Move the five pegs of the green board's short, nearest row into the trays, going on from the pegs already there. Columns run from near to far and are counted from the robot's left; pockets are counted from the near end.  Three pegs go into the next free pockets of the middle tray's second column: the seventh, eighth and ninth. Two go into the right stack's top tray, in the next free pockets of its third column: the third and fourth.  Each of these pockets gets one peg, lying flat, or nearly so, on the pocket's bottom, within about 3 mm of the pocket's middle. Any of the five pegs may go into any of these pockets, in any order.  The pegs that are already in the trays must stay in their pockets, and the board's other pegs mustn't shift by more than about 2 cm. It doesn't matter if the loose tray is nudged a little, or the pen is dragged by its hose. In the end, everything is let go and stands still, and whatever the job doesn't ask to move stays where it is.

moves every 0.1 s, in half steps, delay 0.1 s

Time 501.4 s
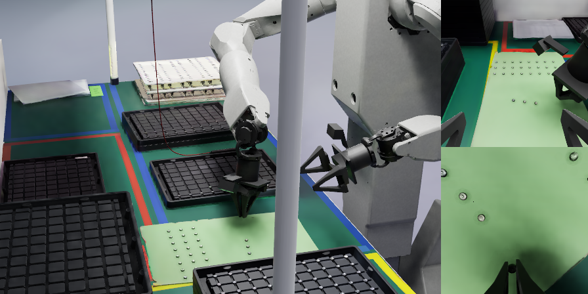C522 R512709643489598483417500555007e509631757 L549674622408532478477501597089e701656672

R470492575500504500500
R472494575500504500500
R471492573500506500500
R473494571
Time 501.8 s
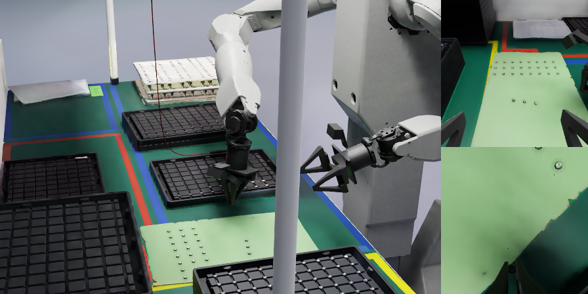C522 R506707657487598484419499558007e508628770 L549674622408532478477501597089e701656672

R473494571498504499500
R473492573498504499500
R472492575
R470494575502504501500
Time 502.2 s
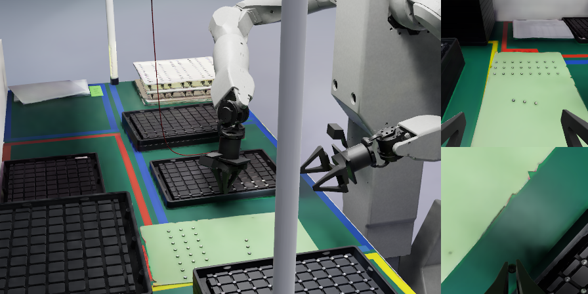C522 R501706669487598483420500560007e508625782 L549674622408532478477501597089e701656672

R471494573502506501500
R474494570
R473494571500504500500
R471496573
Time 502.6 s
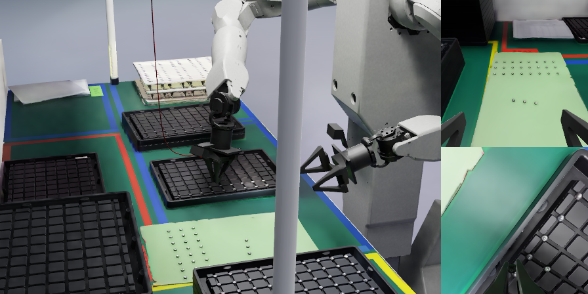C522 R495704684486598484422499563007e511621795 L549674622408532478477501597089e701656672

R467508562
R468518550e521506537
R477520533e517514523
R487526511
